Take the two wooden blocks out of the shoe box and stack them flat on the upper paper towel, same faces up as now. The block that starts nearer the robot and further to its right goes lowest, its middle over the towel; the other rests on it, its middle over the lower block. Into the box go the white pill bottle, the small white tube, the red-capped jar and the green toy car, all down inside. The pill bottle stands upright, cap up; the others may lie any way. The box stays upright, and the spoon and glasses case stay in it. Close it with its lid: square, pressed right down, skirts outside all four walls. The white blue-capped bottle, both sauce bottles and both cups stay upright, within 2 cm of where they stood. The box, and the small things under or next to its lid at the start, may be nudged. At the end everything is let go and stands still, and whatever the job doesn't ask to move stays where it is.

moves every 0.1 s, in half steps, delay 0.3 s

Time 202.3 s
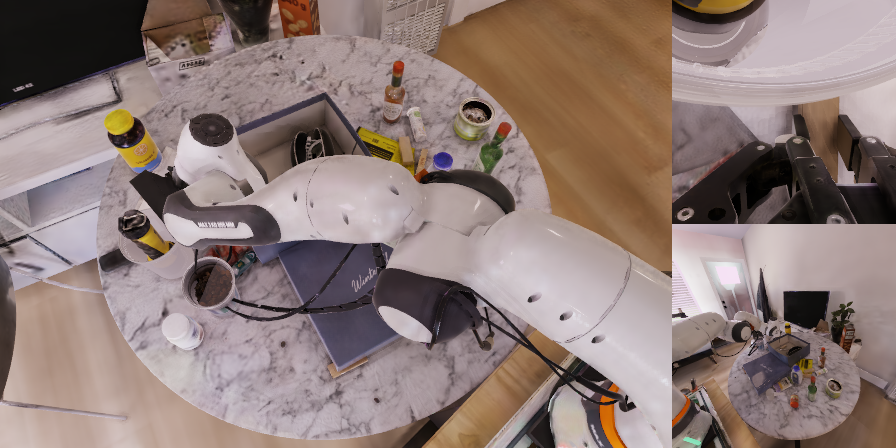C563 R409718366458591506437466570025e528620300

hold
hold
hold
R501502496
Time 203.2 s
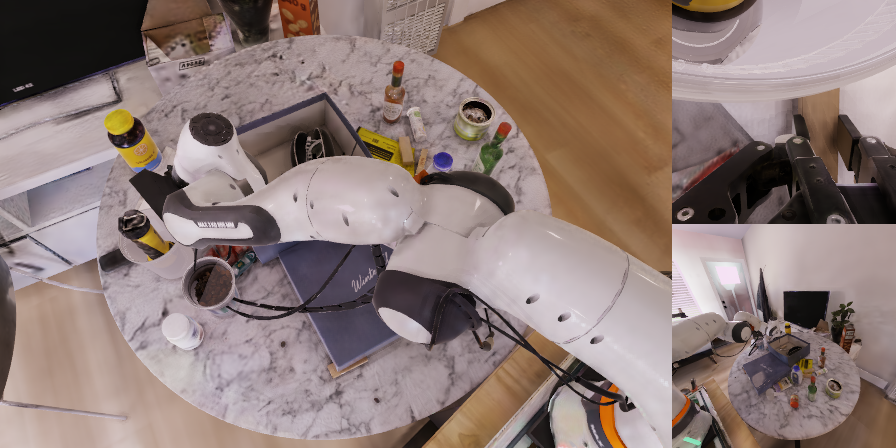C563 R409717367457590506437466570025e528621300

R502500500500500500516
R502500500500500500516
R502500500500500500508
hold
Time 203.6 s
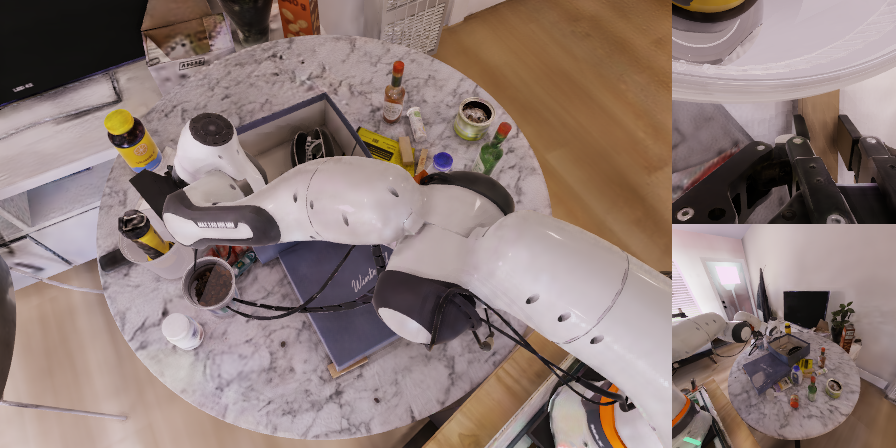C563 R409718367457590506437466570029e528621300

hold
hold
hold
hold
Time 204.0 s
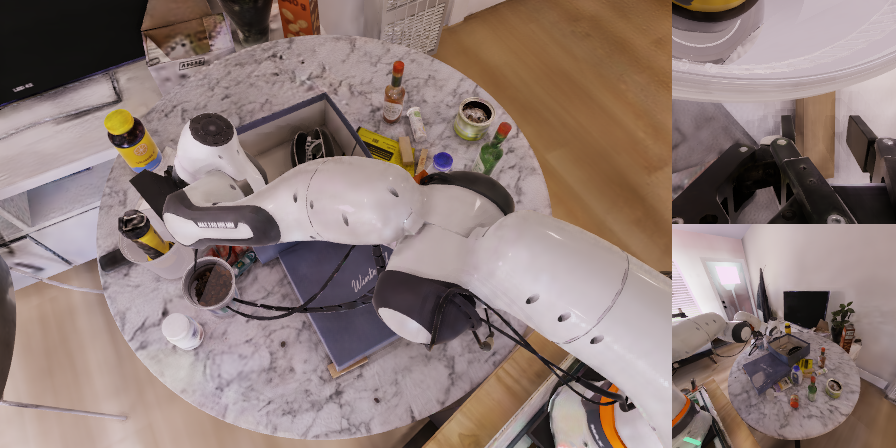C563 R409718367458590506437466570042e528621300

hold
hold
hold
hold
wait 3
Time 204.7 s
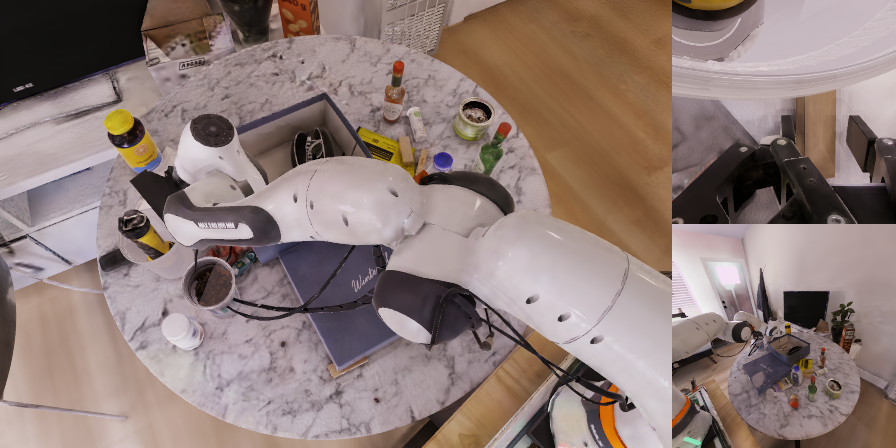C563 R409718367457590506437465570042e528621300

hold
hold
hold
hold
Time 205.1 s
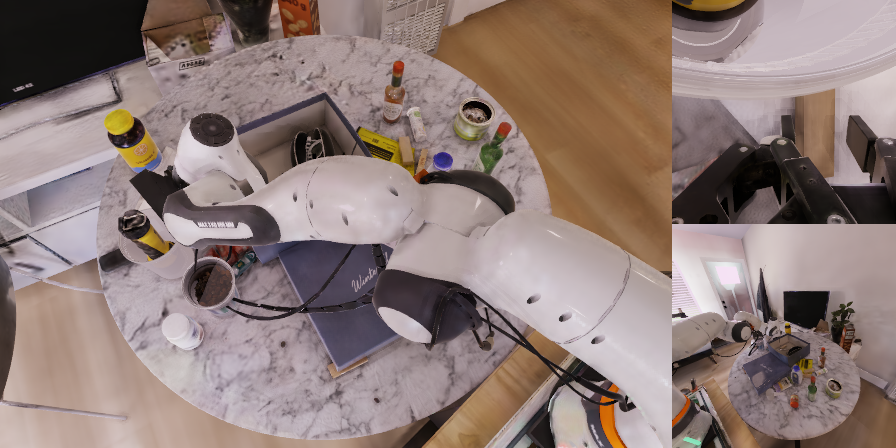C563 R409718367457590506437465570042e528620300

R520492488
R542484476
R552460472
R556436470
R562402471495498497500
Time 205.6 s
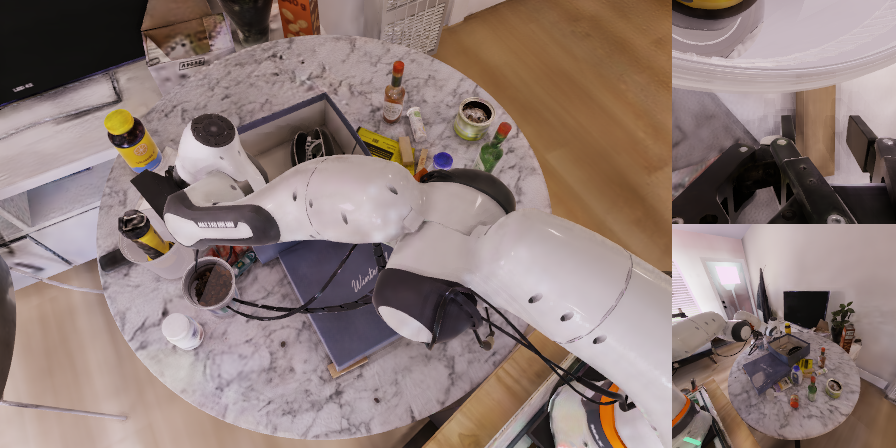C563 R410718367457590507438465570042e528617300

R570378473495498497500
R576364472495494497500
R582358469497490494500
R573368475501476492500
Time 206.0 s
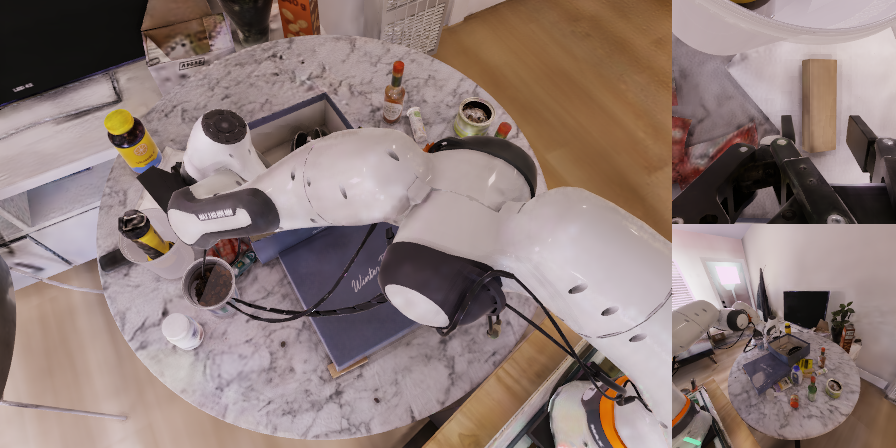C563 R415710365456590508438464570042e529601300

R564384482504462487500
R557408492505452485500
R552428507507448484500
R549454522507446484500
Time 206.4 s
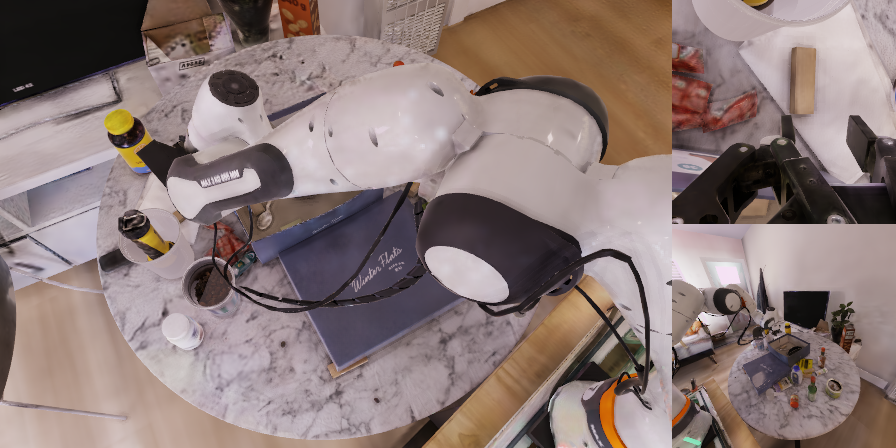C563 R424690364457590506433464565042e535580300

R546472532508444486500
R542490541508444486500
R535502549508444488500
R528508552506444489506
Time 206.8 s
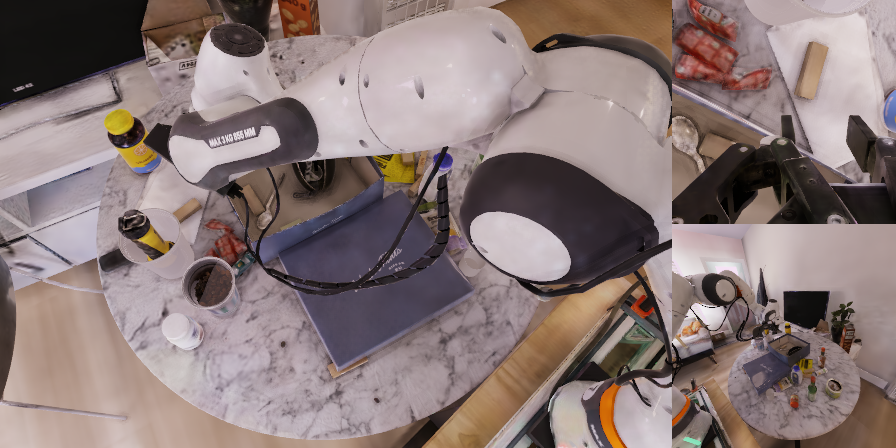C563 R432679365462593500417467545042e542571300

R520512553506444491506
R516518556505444493510
R515522558505446493505
R515526562505446495506
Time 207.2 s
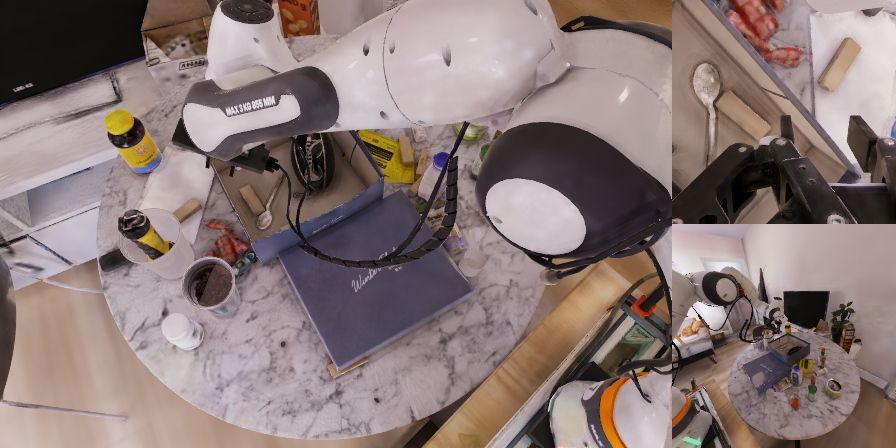C563 R439678369468595494407470522043e545570304

R518526566505446495500
R516532566504446497500
R516536564502446498500
R511546561502446498500
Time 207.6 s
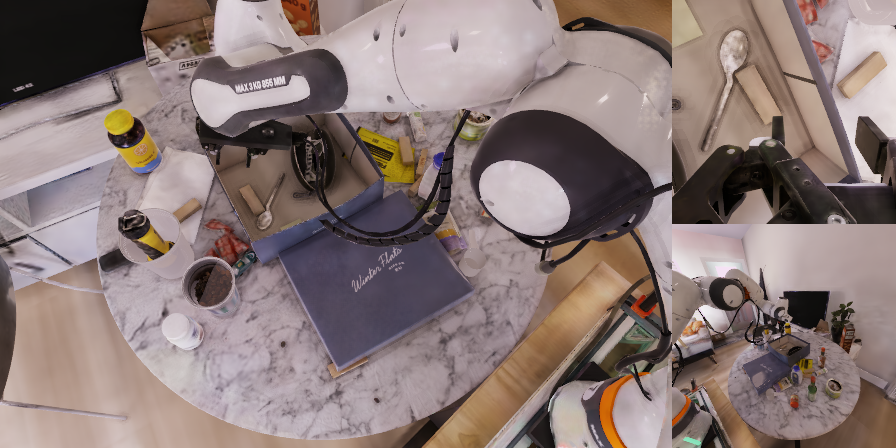C563 R445680374475596487404474491054e547575309

R508554557502446498500
R504560544502460498500
R500560535502476500500
R501554526504488499500
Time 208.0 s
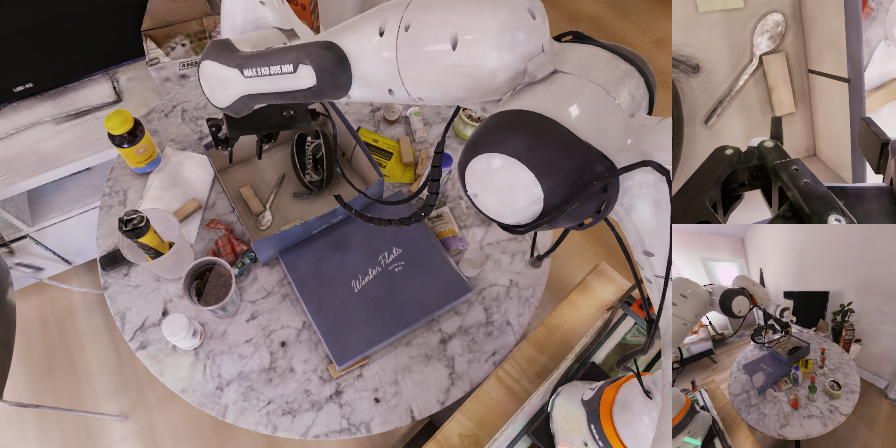C563 R449683378480596482409475467055e547581313

R502544522504494499500
R502534524
R501528526504498499500
R501528526
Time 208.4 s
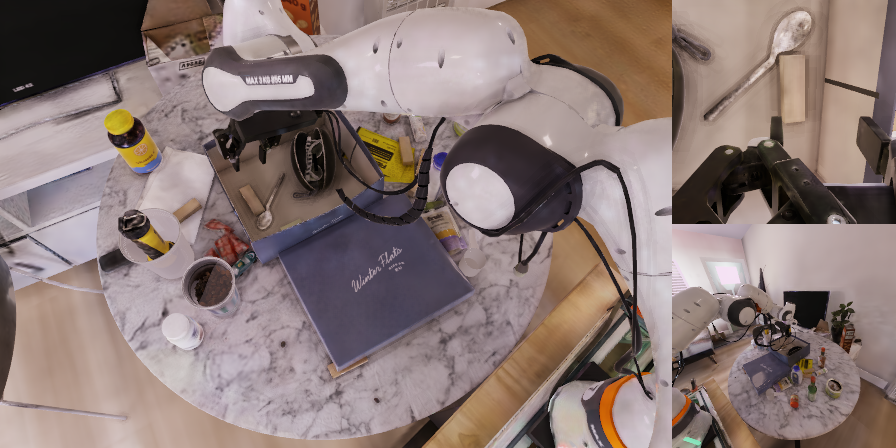C563 R450691379484596478417475451055e545590316

R501528526
R501530526
R499526529506500501500
R499522529506500501500
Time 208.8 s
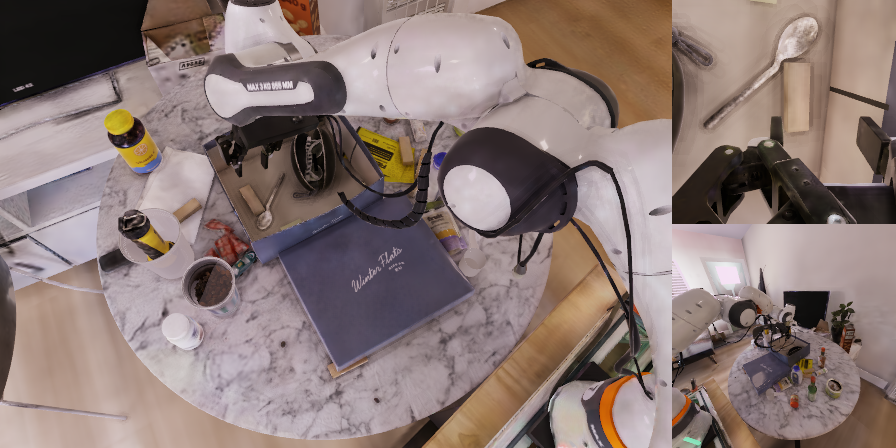C563 R451694378485596477418475449055e545591316

R499518529506502501500
R499514529506502499500
R499512529506502499500
R499512529506502499500
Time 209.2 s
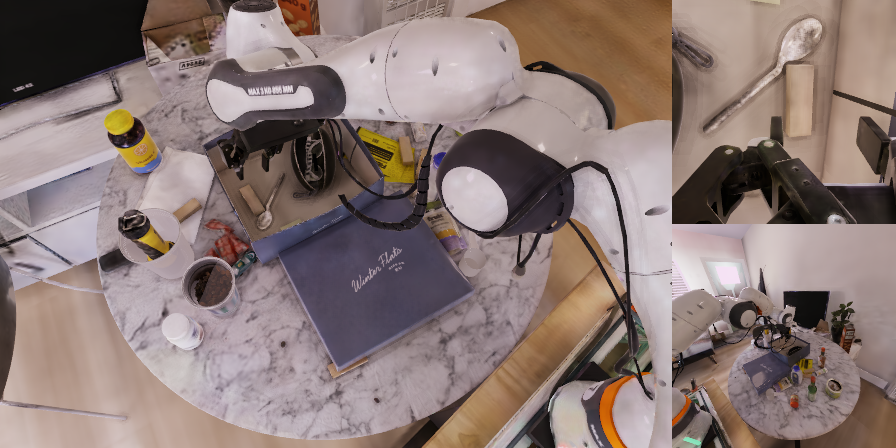C563 R451696378485596477418475448055e545592316

R497510527
R496508521
R494504513
R495500507
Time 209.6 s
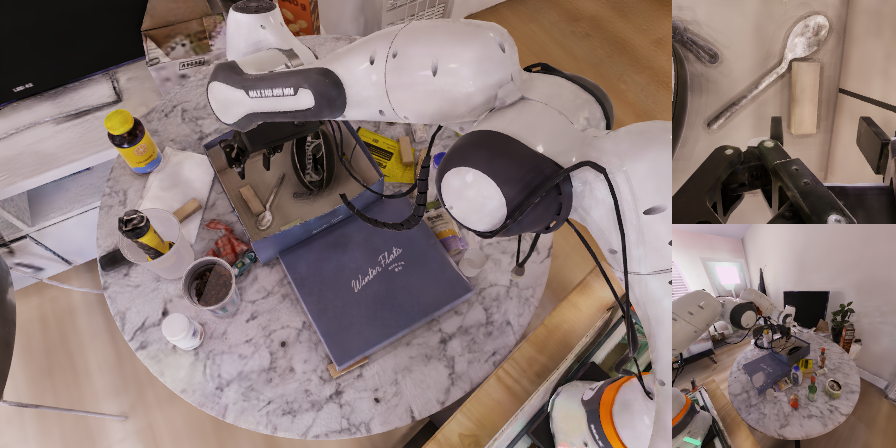C563 R451697379486597478418476447055e545593317

R496498501
R500496498
R501496496
R503498495
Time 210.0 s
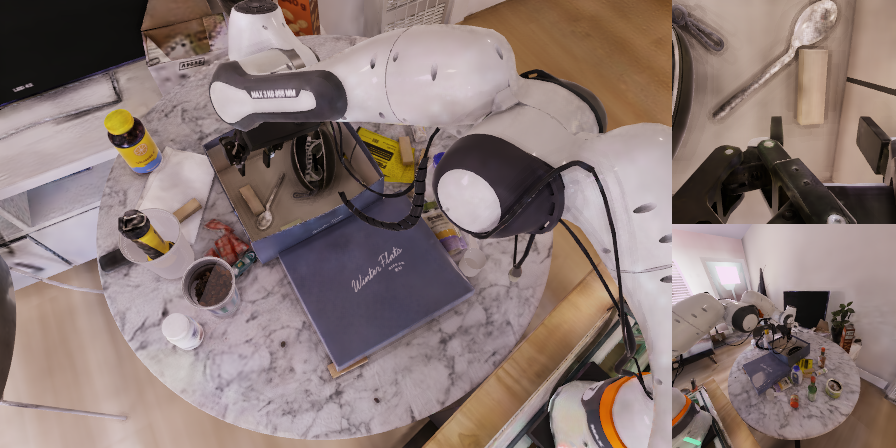C563 R451698382485597480418476448055e545596317

R503498495
R503498495
R503498495
R503498495
R505498495
R506498497
R506498497
R506498497
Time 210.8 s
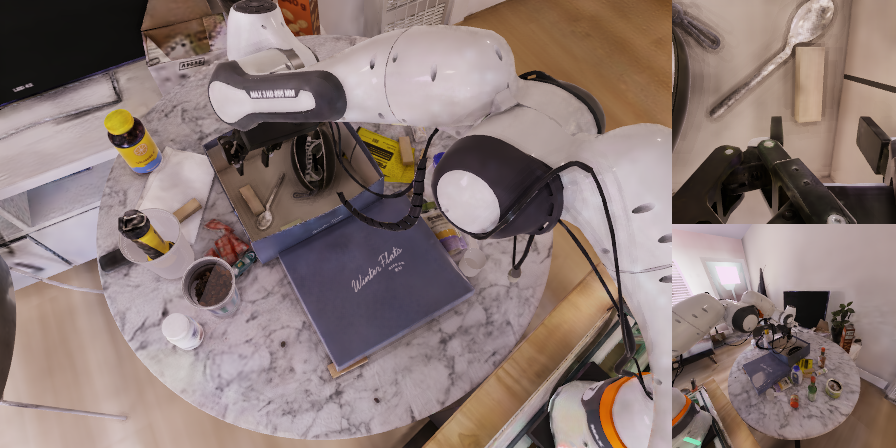C563 R450698382484597480418476449055e545596317

R506498497
R504498499
R504498499
R504498499
R501528496
R499558492502500498500
R496570491
R486580492
R477580496
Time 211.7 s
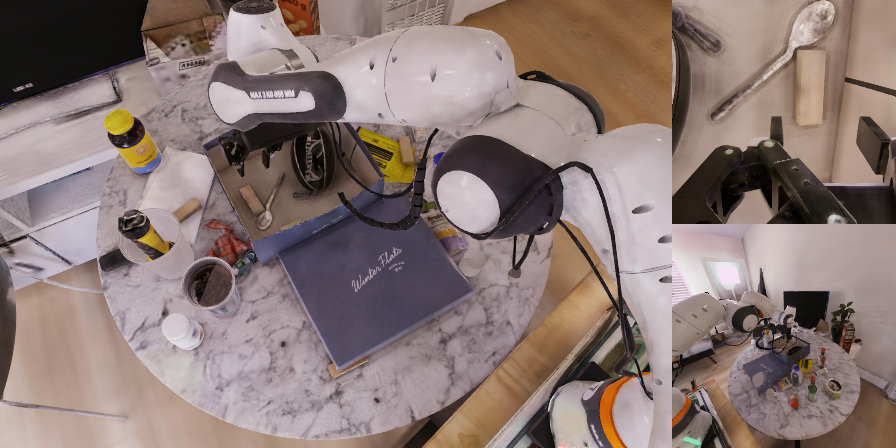C563 R451699381486597479418477448055e544597317

R474562505505502503500
R473554509507502505500
R473546511507502505500
R476536512505502505500
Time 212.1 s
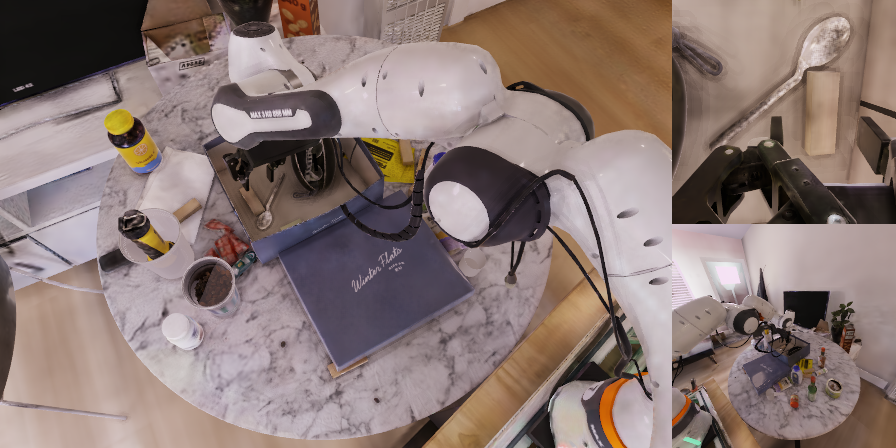C563 R452708377489597478417478448055e543600317

R478534512505502505500
R478534512505504505500
R478532512505504505500
R478532512505502507500
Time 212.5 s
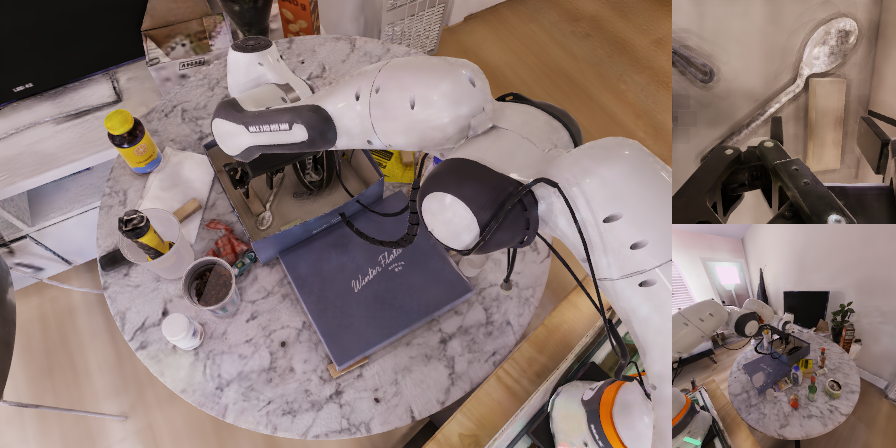C563 R451713376489597478417479448055e542603316

R478532512505502507500
R480532512505502507500
R481532509505502505500
R483528509505502505500
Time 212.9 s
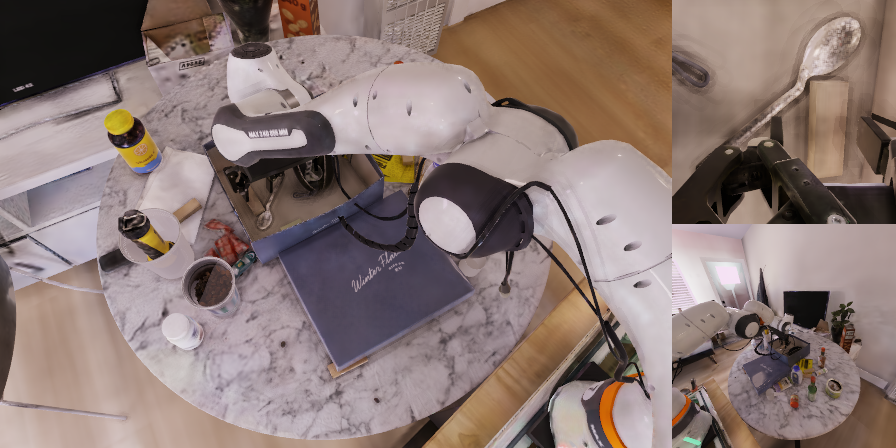C563 R451715375489597479417479448055e541605316

R484522511505502505500
R482518513505502505500
R484516513505502505500
R484516513505502505500
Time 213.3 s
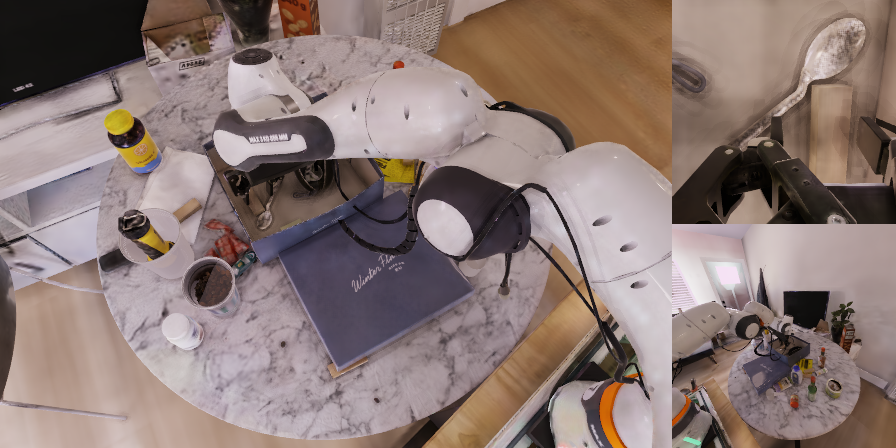C563 R450718375489597479417479448055e541606316

R486514513503502506500
R489512508
R493506505
R494502503
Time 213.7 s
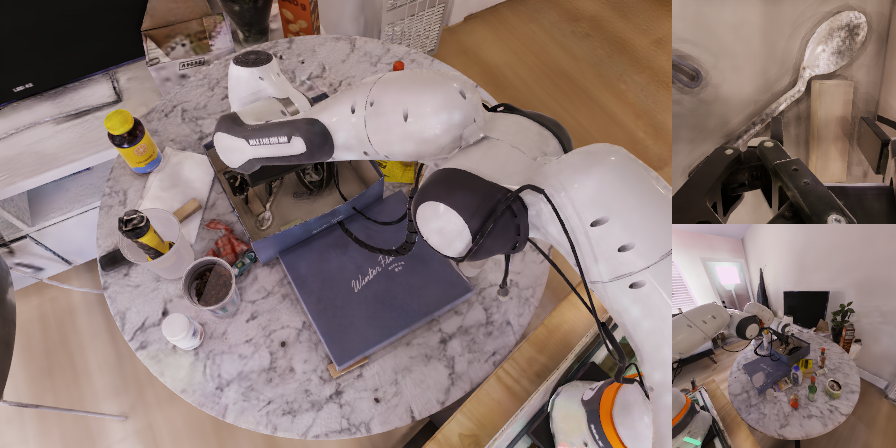C563 R450718375488597480417479448055e541607316

R496498501
R498496498
R499496496
R501498496
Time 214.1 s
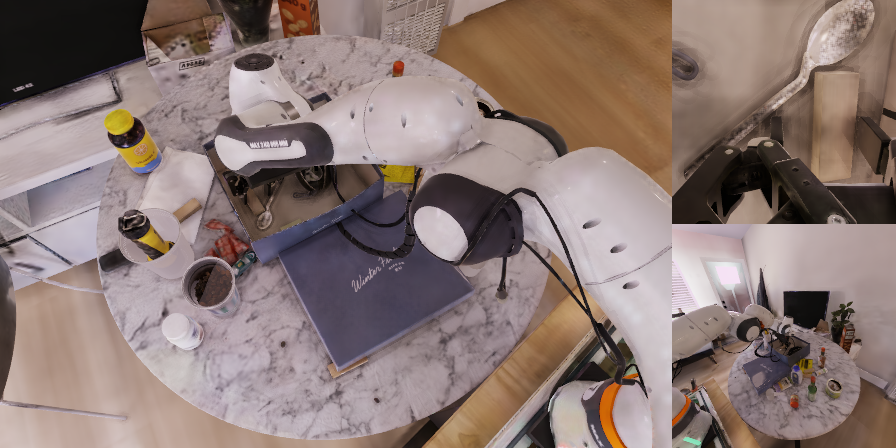C563 R448720377486597481417478449055e541610316

R501498494
R501498496
R503498495
R501498496
R501498496
R503498495
R503498495
R503498495
R504498497
R504498497
R504500497
R504500499
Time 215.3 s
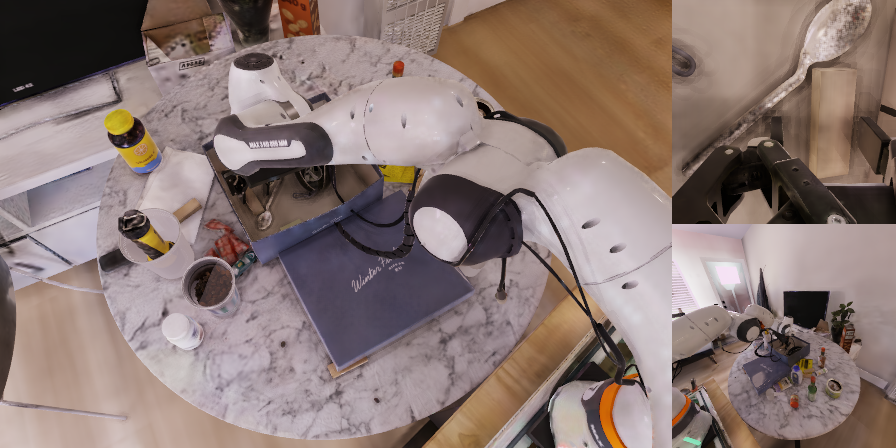C563 R448720377486597481417478449055e541610316

hold
R504500499500498500460
R504498499500498500460
R502498500500498500460
R502498502500498500460
R502498500500500500470
R502500500500500500473
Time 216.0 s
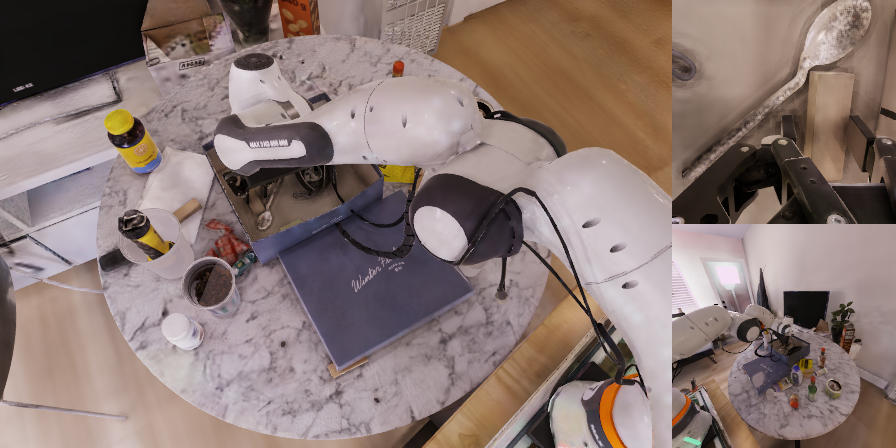C563 R448720376486597480417478449041e541610316

R502500500500500500474
R502500500500500500474
hold
hold
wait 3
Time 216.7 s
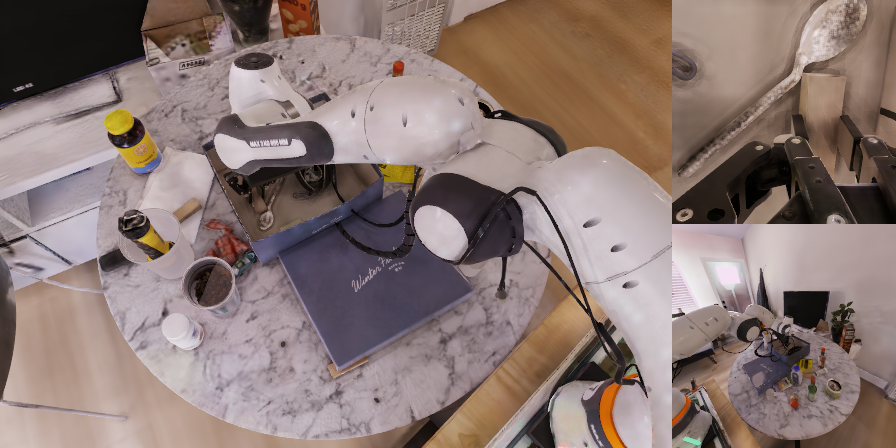C563 R448720376486597480417478449027e541610316

hold
hold
hold
R506484497
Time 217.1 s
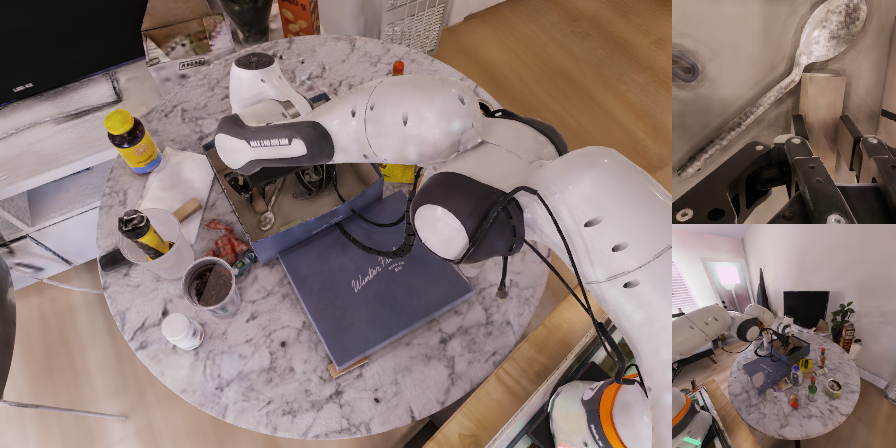C563 R448720376486597480417478449027e541609316

R511468494
R513448494
R513434496
R515410495
R517392495
R511366494502506502490
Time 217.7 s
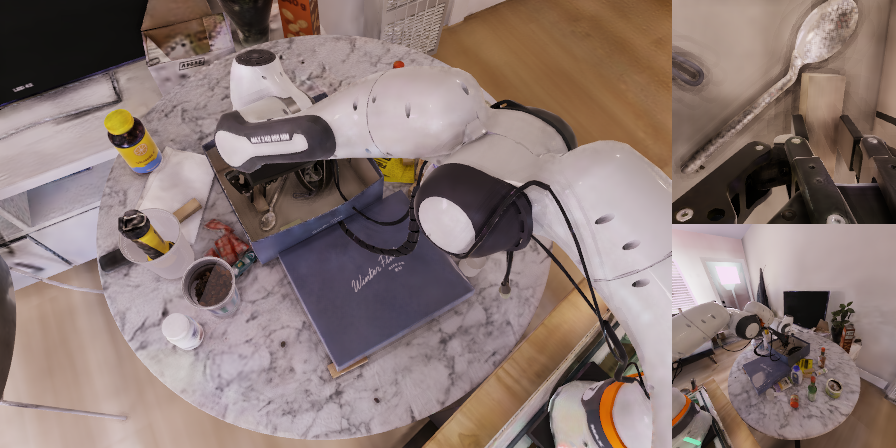C563 R450716376486597480417478449027e542604316

R507346495502510502490
R482348493500526502490
R462358493500542502490
R439400491501552504490
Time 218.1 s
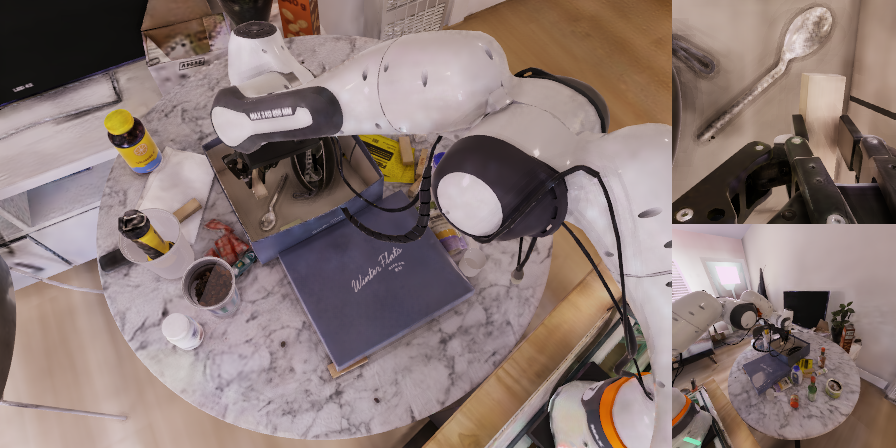C563 R451701377485597481417478449027e544592315

R421440492501556504490
R407480490501558506490
R395504494501560508490
R415512501503546506490
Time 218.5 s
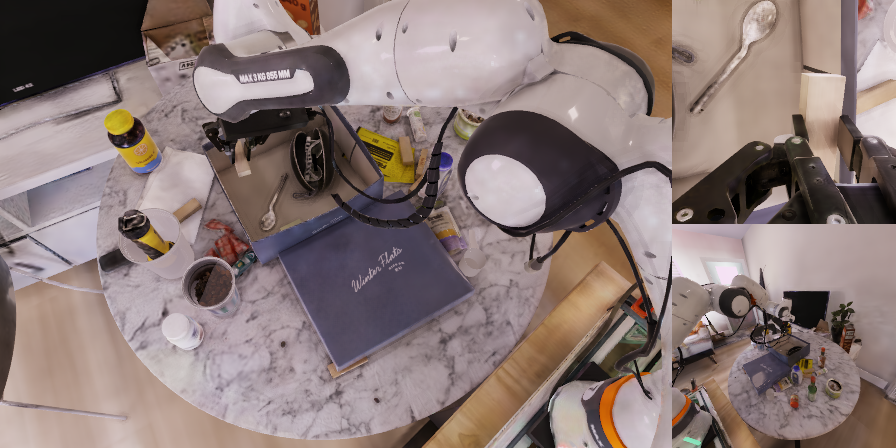C563 R447682377480597485411475461027e546581312

R407516504501546508490
R399518506502548512490
R414514509502540512490
R405516503502540512490
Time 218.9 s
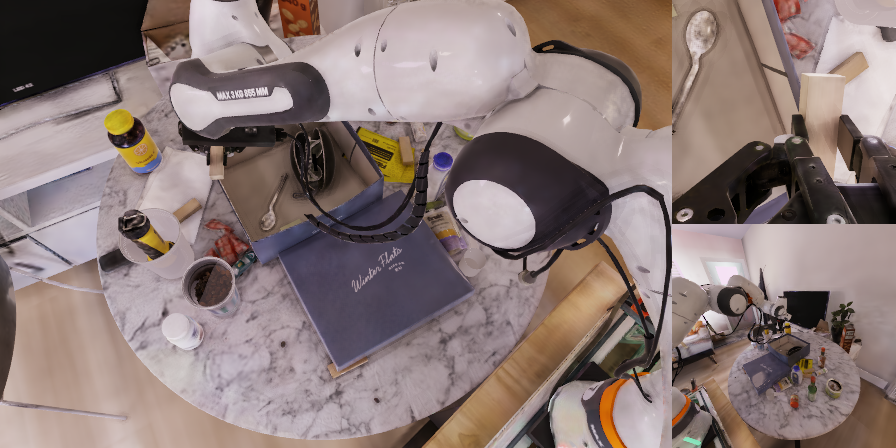C563 R436679373475596490404474487027e542581308

R396518498500544512490
R405514501500538512490
R400528496501542514490
R401540493501544516490
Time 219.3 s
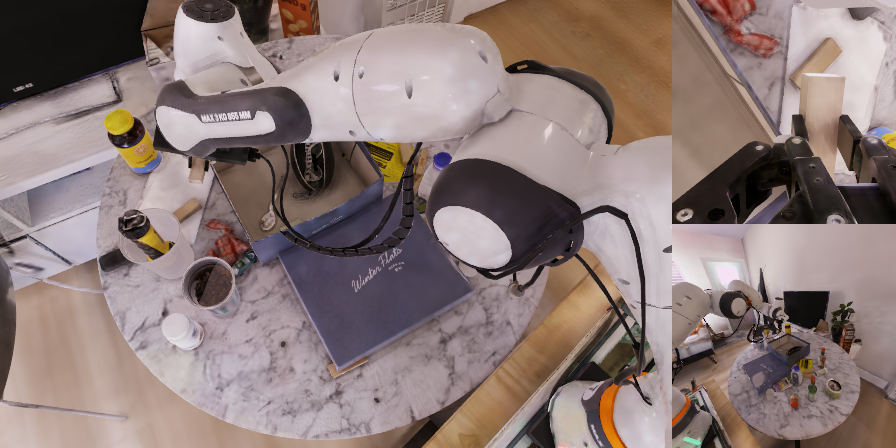C563 R428681372470595495405470503027e539584306

R414542495501538514490
R433550492502526510490
R452552494501516508490
R465548496503510506490
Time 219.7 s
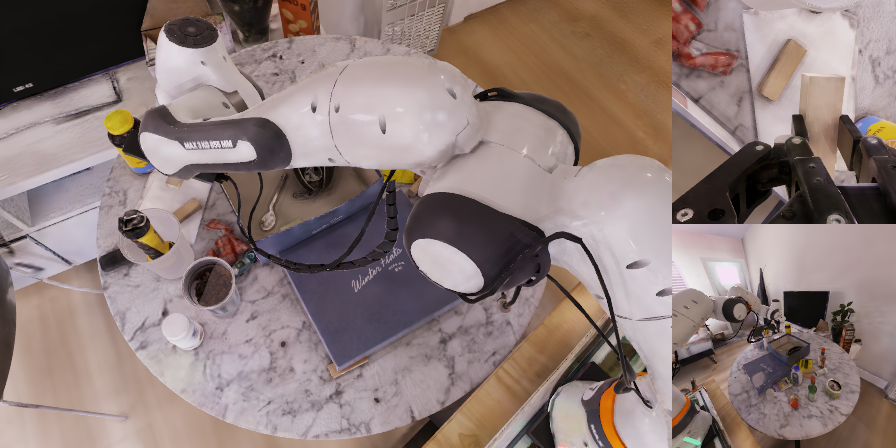C563 R417683371465594500409466522027e534591304

R471542499503508506490
R473536497503508506490
R471528495503506506490
R473524495503506506490
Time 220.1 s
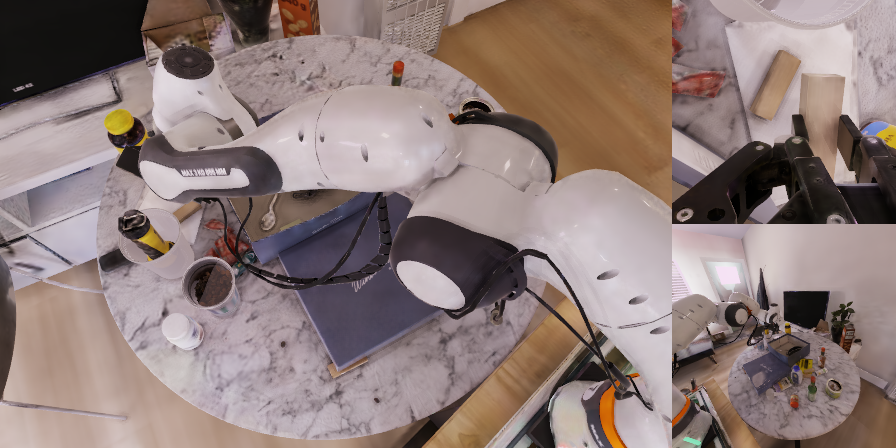C563 R413691368463593503412464530027e531597302

R472522493503506504490
R475522494501506504490
R474524492501504504490
R475520494503504504490
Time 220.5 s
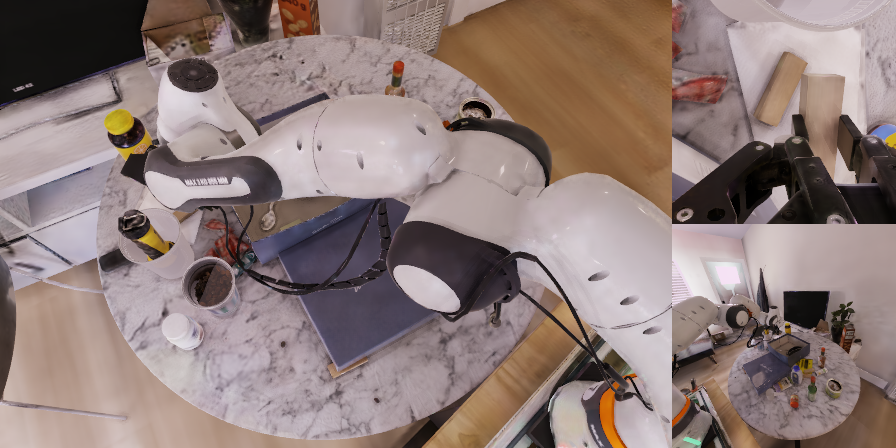C563 R412695368462593503412463531027e531599302

R473514497503504504490
R473508499503504506490
R473504499503504506490
R473504499503504504490
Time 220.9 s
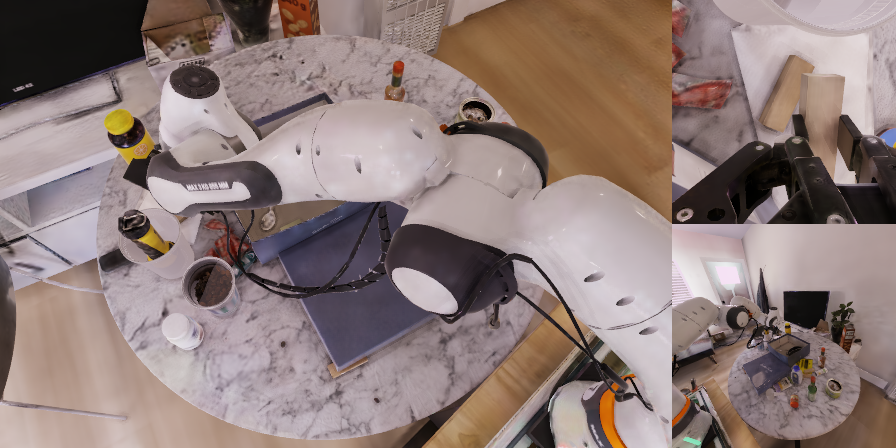C563 R413698367463593503412464532027e530600302

R475504498
R476504500
R480500502
R487496506
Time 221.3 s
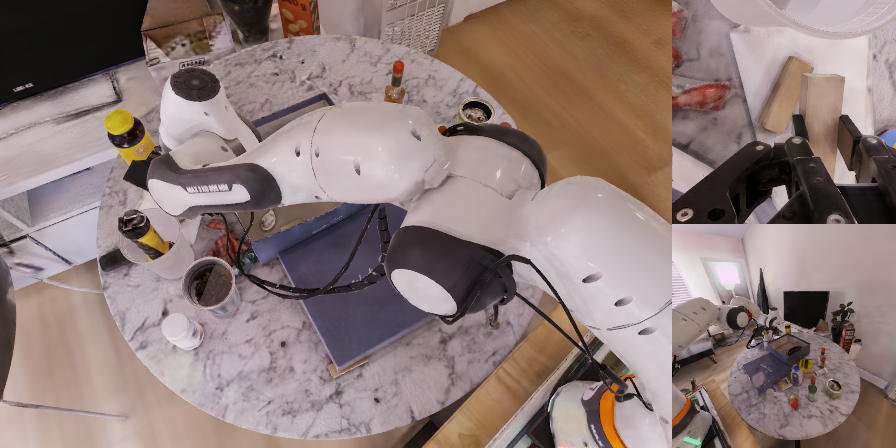C563 R412698367462593503413463532026e530601302

R493492507
R497492507
R501496504
R504498499
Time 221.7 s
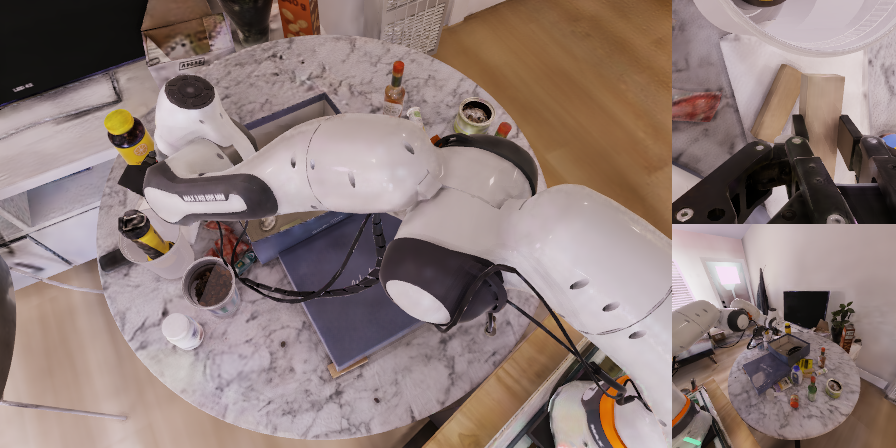C563 R410700366462592504413462533026e529604301

R506502497
R506502497
R506502497
R506502497
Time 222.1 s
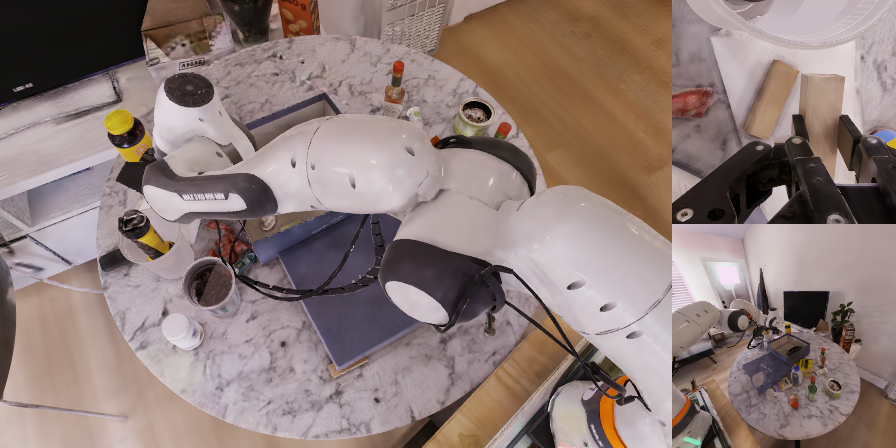C563 R409698367461592506414461533026e529605301

R506500497
R506500497
R506500497
R504500497
R504498499
R504498499
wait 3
R502498498
R502498498
R492520503
R485540507
R478554512
R474550515
R478550514505500505490e499606494
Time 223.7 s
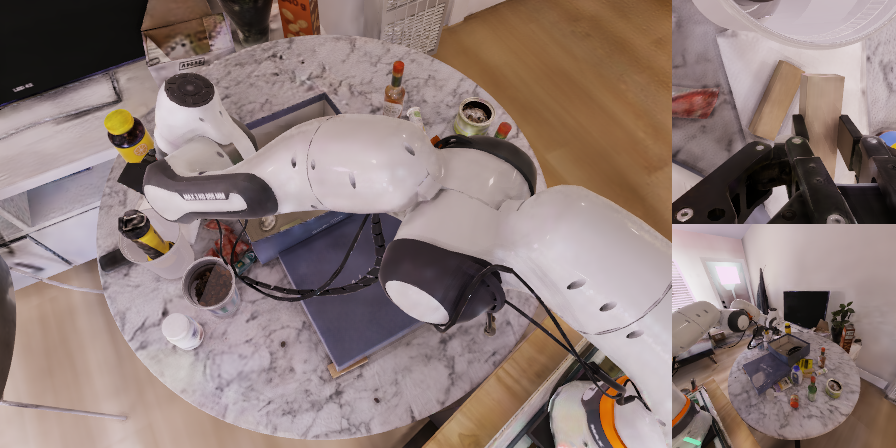C563 R410700367462592504413463533026e529606301

R482546511505502505490
R485540507505502505490
R485530507505500505490
R488524502505500505490
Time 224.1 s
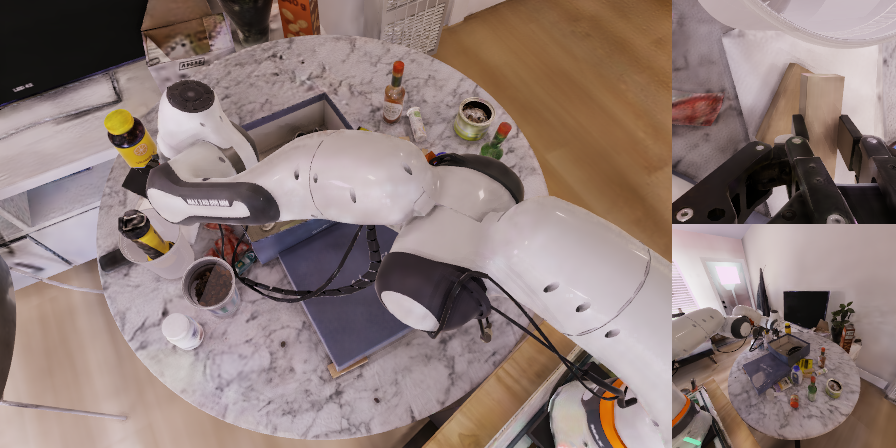C563 R409706367463593503413464533026e529614301

R490520502505500505490
R492520499505500505490
R494522499505500505490
R497524496505500505490
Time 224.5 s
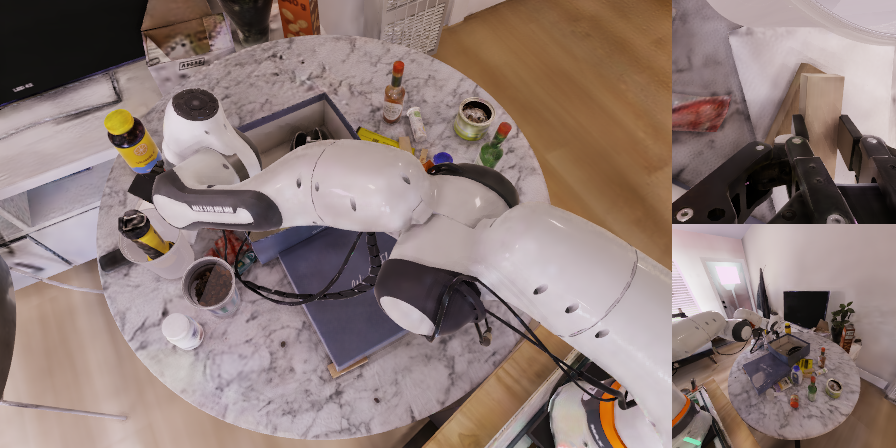C563 R410710367463593503413464533026e529618301

R495520497505500505490
R493512497505500505490
R491504497503498506490
R490500500503498506490
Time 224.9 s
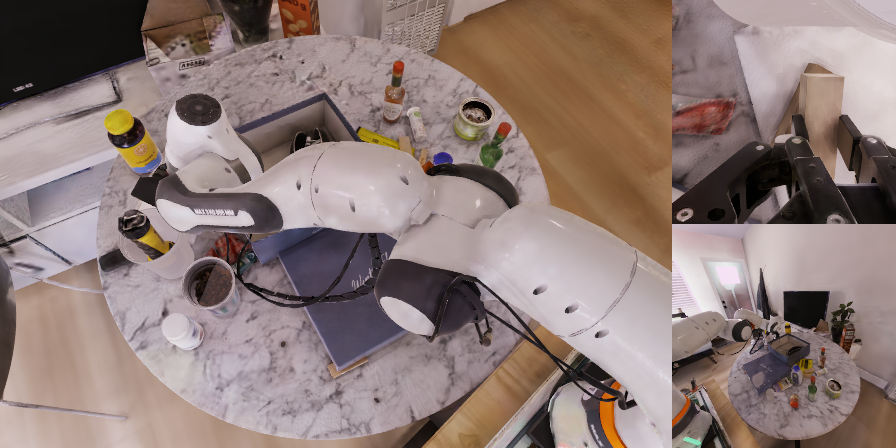C563 R410712367463593503413464534026e529618301

R490498500
R490498500
R491500497
R493500497
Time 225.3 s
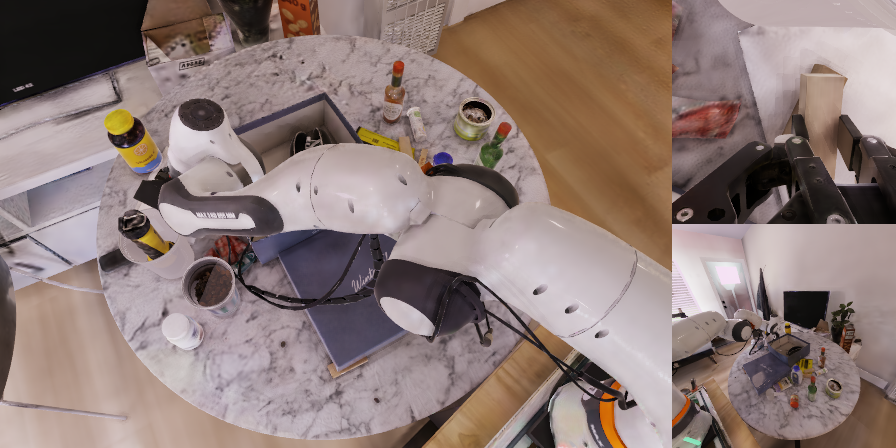C563 R411714367463593504413464534026e529618301

R495500497
hold
hold
hold
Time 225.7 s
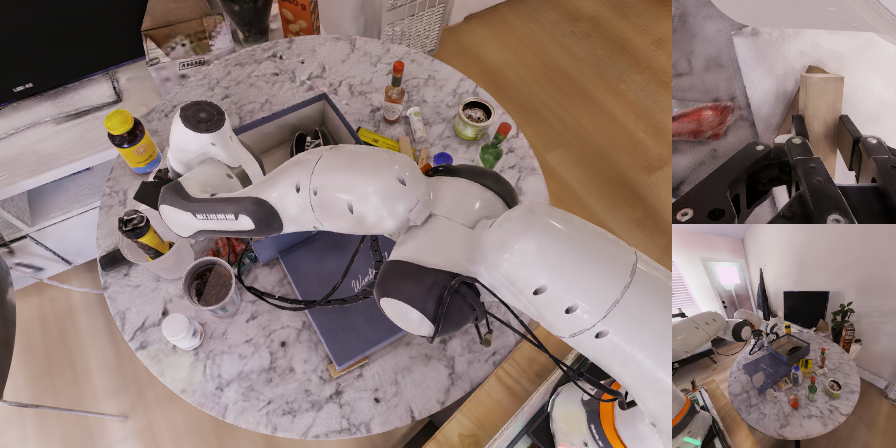C563 R409714367461592505414462533026e529618301

hold
R500500502500500500516
R500500502500500500516
R500500502500500500516
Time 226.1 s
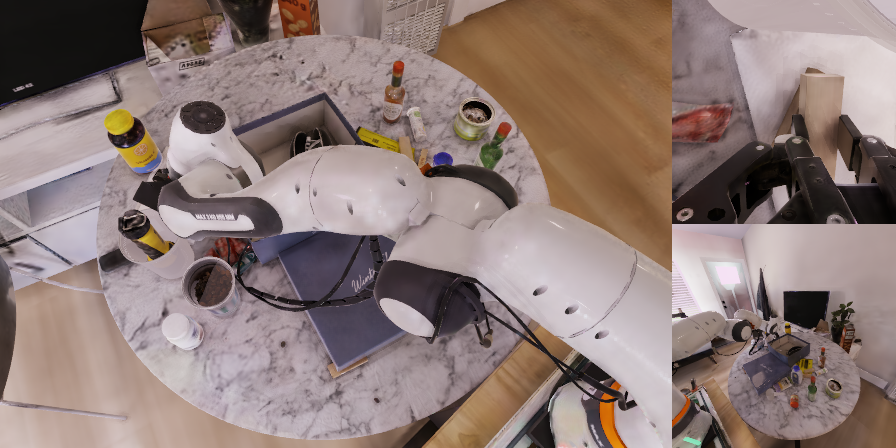C563 R409713367461592505414461532026e529618301

R500500502500500500508
R500500502
R500500502
R500500502
